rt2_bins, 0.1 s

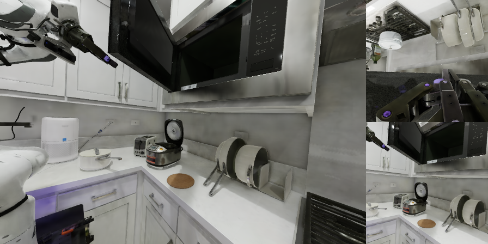R 250 -87 616, 70 -47 -54, 57 82 2, 0. Camera 138 -618 424, 69 72 -3, 72 -69 7

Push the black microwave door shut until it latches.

0 131 117 133 126 125 126 255
